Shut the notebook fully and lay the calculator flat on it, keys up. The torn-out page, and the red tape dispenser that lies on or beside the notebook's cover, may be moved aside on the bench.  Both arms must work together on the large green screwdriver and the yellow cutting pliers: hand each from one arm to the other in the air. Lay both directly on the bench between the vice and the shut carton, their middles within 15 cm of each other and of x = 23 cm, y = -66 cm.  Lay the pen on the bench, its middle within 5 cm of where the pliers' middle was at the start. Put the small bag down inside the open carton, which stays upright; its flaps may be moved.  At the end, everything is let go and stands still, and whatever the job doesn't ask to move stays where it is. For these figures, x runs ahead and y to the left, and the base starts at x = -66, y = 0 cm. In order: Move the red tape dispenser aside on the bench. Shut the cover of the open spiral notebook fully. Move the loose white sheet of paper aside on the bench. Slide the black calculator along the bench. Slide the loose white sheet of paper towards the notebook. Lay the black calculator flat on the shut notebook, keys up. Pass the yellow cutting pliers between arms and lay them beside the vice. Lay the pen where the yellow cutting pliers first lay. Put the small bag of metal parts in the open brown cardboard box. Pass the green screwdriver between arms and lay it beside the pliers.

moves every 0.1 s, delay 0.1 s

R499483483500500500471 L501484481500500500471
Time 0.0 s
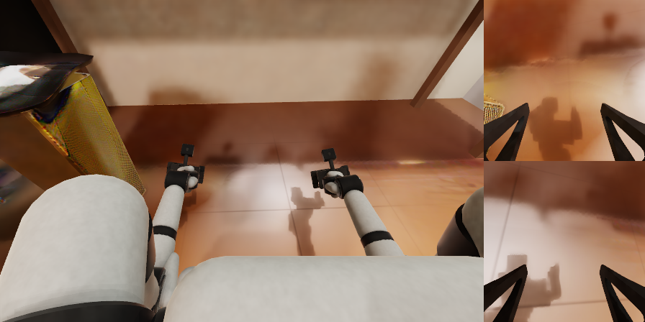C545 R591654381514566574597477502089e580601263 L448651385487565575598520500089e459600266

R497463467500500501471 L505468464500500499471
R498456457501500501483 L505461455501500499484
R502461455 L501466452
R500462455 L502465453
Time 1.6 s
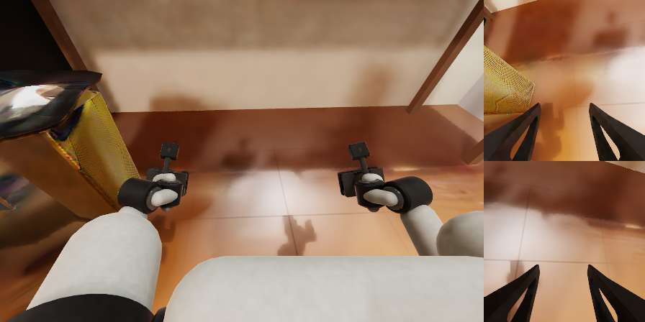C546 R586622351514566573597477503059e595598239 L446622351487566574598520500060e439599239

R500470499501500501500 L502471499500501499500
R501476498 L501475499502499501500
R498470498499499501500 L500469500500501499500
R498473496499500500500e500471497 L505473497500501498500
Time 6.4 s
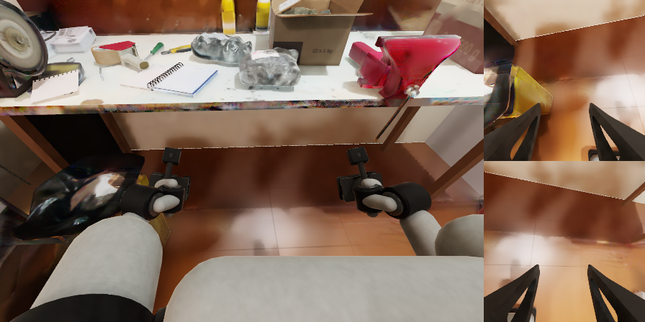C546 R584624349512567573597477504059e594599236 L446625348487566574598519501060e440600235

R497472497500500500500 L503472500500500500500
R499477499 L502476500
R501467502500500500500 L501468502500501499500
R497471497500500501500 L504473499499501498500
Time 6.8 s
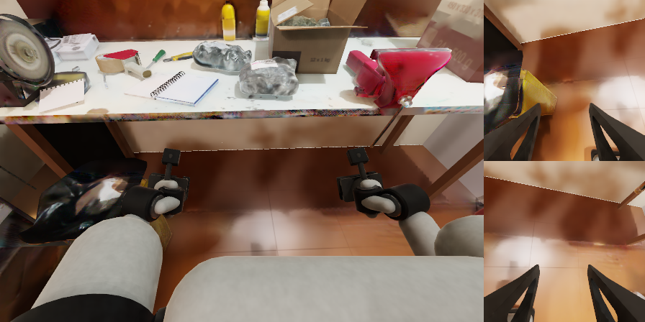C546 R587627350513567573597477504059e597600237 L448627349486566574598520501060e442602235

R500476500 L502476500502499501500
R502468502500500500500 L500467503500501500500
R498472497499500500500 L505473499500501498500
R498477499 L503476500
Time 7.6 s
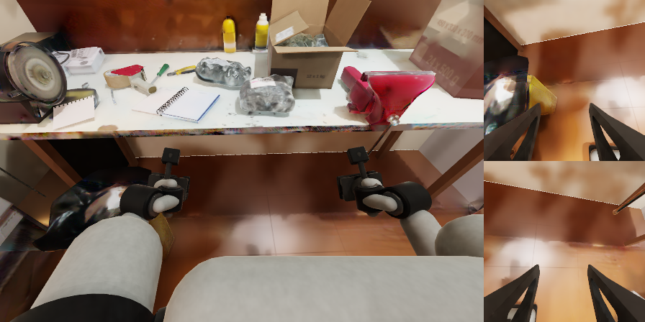C546 R585625349513566574597478503059e594599236 L446625348486566574598520500060e439601235

R498473498499500500500 L505472499500501498500
R499477499 L502476500502500501500
R501467503500499501500 L500468503500501500500
R497472499500500501500 L504473500500501499500
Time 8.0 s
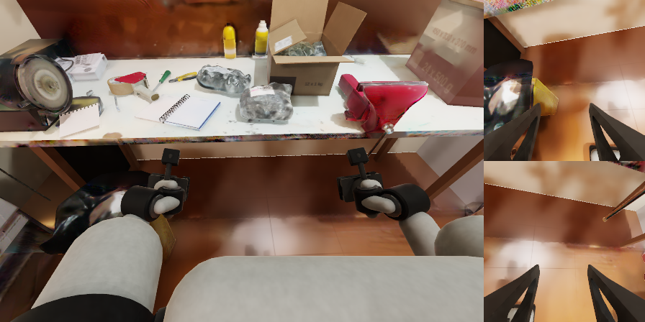C546 R583625347512567573597477504059e594599234 L445625345486566574598519501060e439600232

R499476500 L504477499
R499468502500499501500 L500469502500501499500
R498473498499500500500 L503473499500500499500
R500477499 L503476500
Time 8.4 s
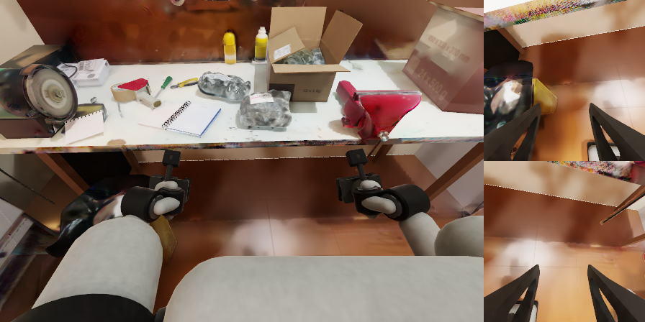C546 R585628347512567573597478504059e595602235 L446629346487566574598519500060e440604233

R500467502500499501500 L501468503500501499500
R497472499500500501500 L505473500499501499500
R500476500 L504477500502500501500
R498489497 L502488497
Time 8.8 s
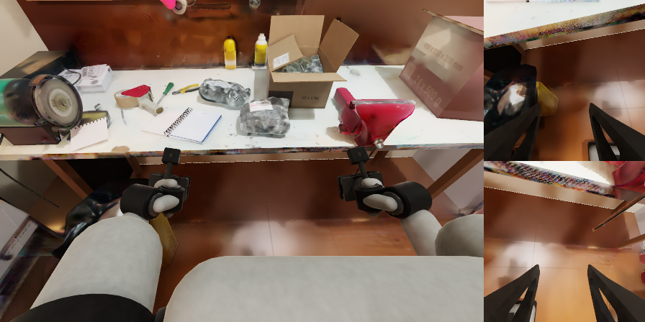C546 R587625349514566574597477503059e596600236 L448625350487566574598520499060e440602237

R497496497 L505496497
R499496500 L503496500
R498497500 L502497501
R499497500 L503497501
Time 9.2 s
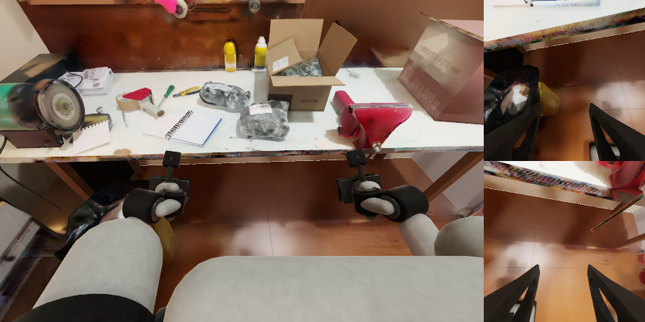C546 R584626348513566574597477504059e594599236 L446627347486565574598520501060e440601233

R499497500 L502498501
R499498500 L502498500
L501498500
L501498500
R500498500
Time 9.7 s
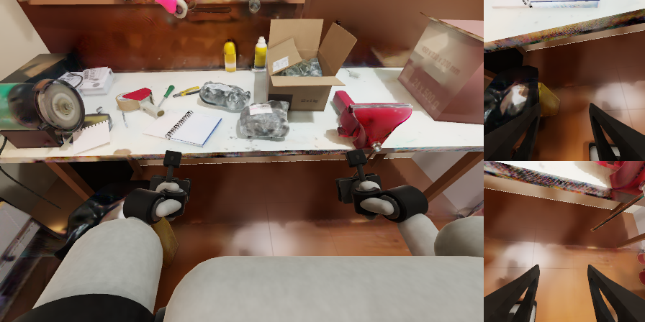C546 R584626348513566574597477504059e595599237 L446626347486565575598520501060e440600235

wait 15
R494484514496494503500 L505483514496506497500
R488469528493488507500 L511469528492513494500
R487454540493485509500 L514455540492516493500
R491454539493486508500e514476560 L509453540493515494500e483476561
R486458534491486508500e514470556 L511455534492516493500e481467557
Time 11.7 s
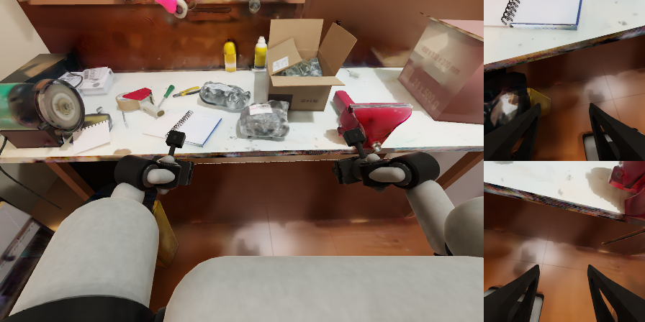C546 R579615358495574568597487521059e599594252 L451616357503573568598511483060e435596250

R484458532492486508500 L513454532492516493500
R476456527491485504500 L513454526491516498500
R475455522490485498500 L511453522490516502500
R467452518491485496500 L511451518490516505500e476417541
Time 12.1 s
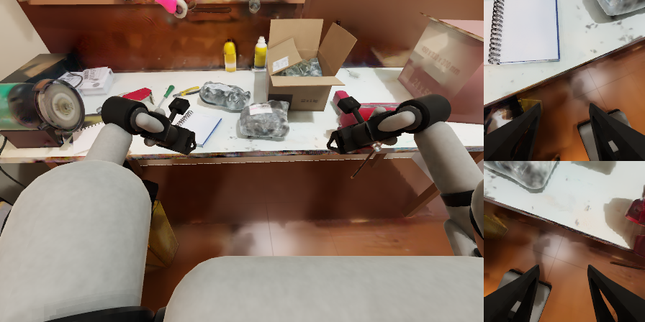C546 R571600369478581554591498541059e603579273 L457601369522581555592501461060e427579271

R468450515492486495500e504428545 L509448516491515506500
R466451512491486495500e499418539 L507445514492514507500
R471450513492487493500 L505444515493514508500
R471451511493486494500 L502451511494514507506e513412512
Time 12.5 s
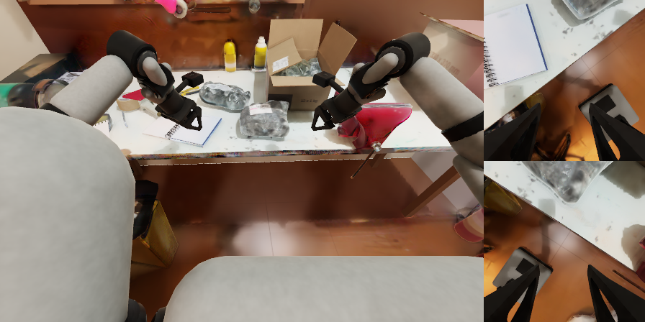C546 R557586373474590535580500560059e603553290 L463586373526590534581500441060e423547284

R469458507494486494500 L499456508495514507506
R469476494498488498460 L494470504498512507500
R470491485502490503460e501486497 L496481502502511506500
R473507478501492505460e508497492 L500492497501511505500
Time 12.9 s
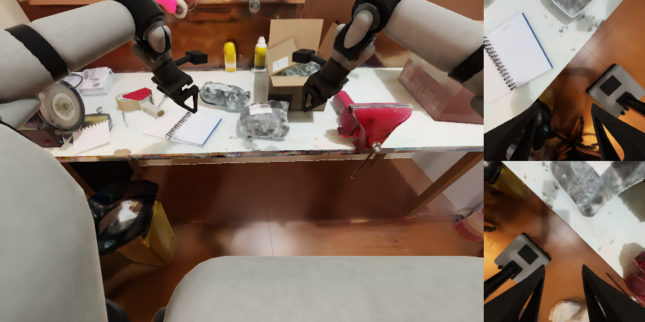C546 R544573374473593525568499574035e598530296 L462574376521594525568504427065e427522286

R483515476500494503476 L495498494500511505500
R484514476501494504495 L491498494501510506500
R482518473501494505500 L490500494502510506500
R491512484500497503500e508497491 L495499495501506503500
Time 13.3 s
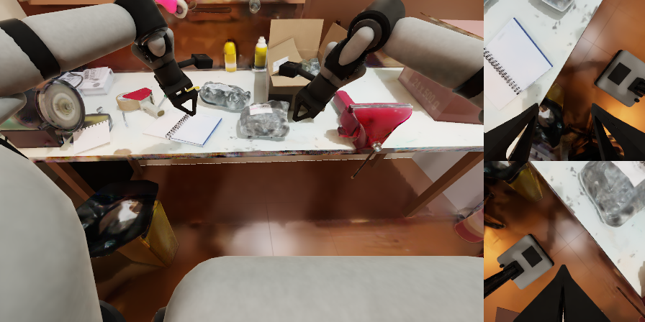C546 R535579364466591524560501580000e601532293 L461575374517596523554510416065e427519284

R491510484500497503500e507493491 L493501494500506503500
R489509482503496503500 L491503493501509505500
R484515475503494504500 L490506491501511506500
R489515480499496503500 L492501494500506503500
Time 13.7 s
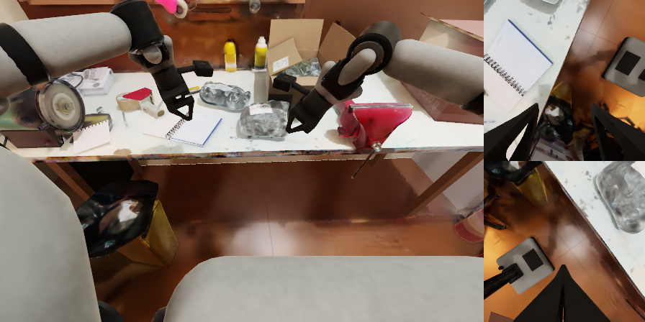C546 R530584357460588525554501584000e605534290 L459577372514596523542515411065e425518281

R491514482499497502500 L492500495500505503500
R486513480502496503500 L491502494501509505500
R481518472501495504500 L490506491500511506500
R490515481499497502500 L491503493500505503500
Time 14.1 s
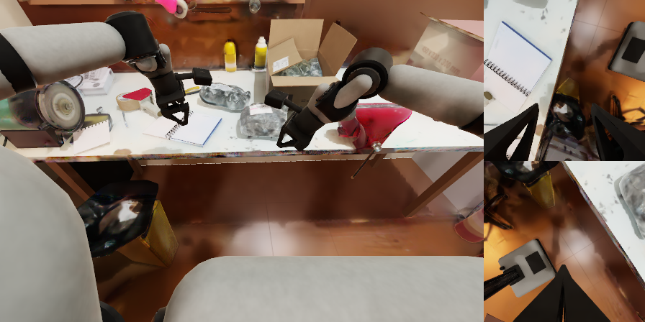C546 R523590348454586523548502588000e607537287 L457579370511597523530519406065e423517277

R493512486501497502500 L492501494500505503500
R487513482504495504500 L492503493500509505500
R481520471503493505500 L489506491499511506500
R491515482500497502500 L492502494499506503500
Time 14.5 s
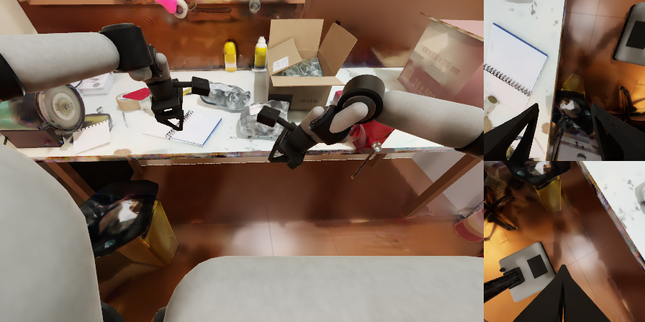C546 R517595340449583522542501591000e608541285 L455582368508597523517521404065e422516275

R491511486501497502500e502498496 L491501495499505503500
R486512483504496503500e502498495 L491504493499509505500
R484518474503494504500 L489507491499511506500
R491510485502497503500 L492503494499505504500
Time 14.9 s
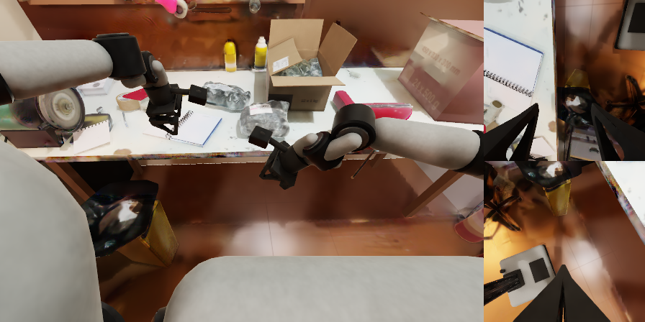C546 R512602332444580521535500594000e609544283 L452584366505597522503522402065e421515272

R498504495 L490504492499508505500
L488509488499514507500
R502498501e499486501 L482513485498516509500
R502498501e499484502 L479515484498515509500
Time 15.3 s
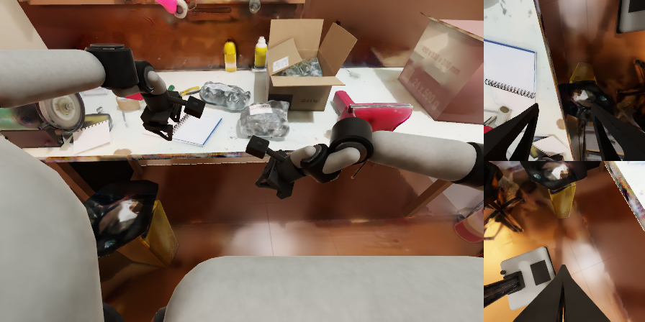C546 R509604328441579520533500594000e609545282 L449587363500598522484522404065e420515269

R503499504 L482512486498515509500
R503501504 L484510488497515509500
L486508491497516509500
Re498487502 L485509490497516509500
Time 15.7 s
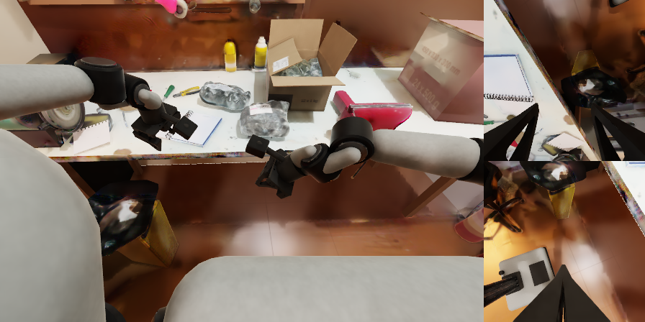C546 R510603329442579521533499594000e609543283 L444592358493598521459516410065e418515266

Re498485502 L483510489497514508500
R501497501 L485508490497511507500
R500497501 L487506493498508506500
L489504495498507505500
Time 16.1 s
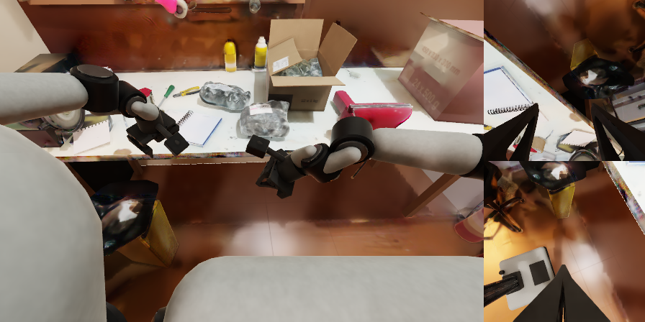C546 R510603329442579521534500594000e609540283 L440596354487597519440507421065e418515265

L490503496498506504500
L490503496499505503500
Re498488502 L491503496499505503500
Re497488502 L491504496499505504500
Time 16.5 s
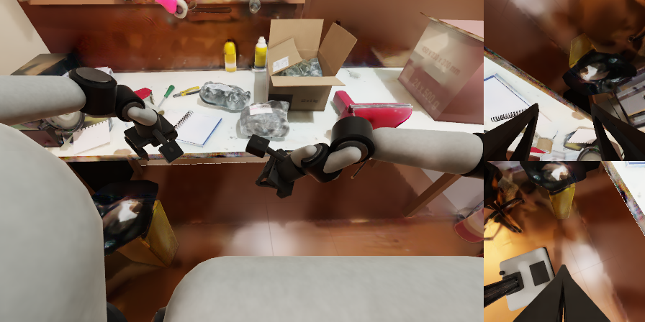C546 R510603329442578521533500594000e609539283 L438598353484597518431502427065e418515265

R500498502 L492502497500503503500
R499497502 L495500499
R500499500 L496498500
L497498500
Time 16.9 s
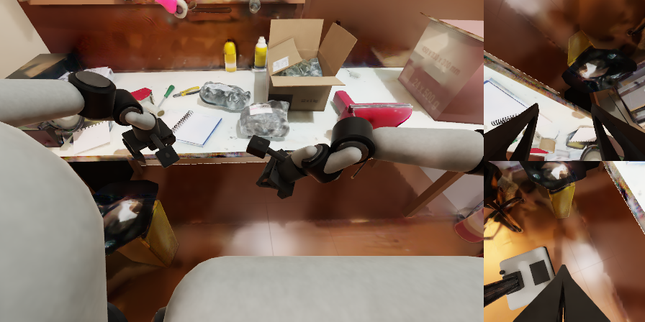C546 R510604329442579521534500594000e608537283 L437599352482597519428500430065e418515264

L497498500
L497498500
L497498500
L498498501
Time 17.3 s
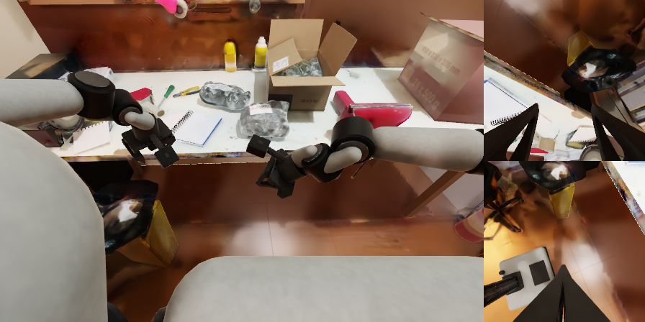C546 R510603329442579521534500594000e608537283 L436599351482597519429500430065e418515264

L499498501
L500498501
L500498501
hold
L500498501
hold
B505502500
B510503500
B514505500
B517506500
B518506500
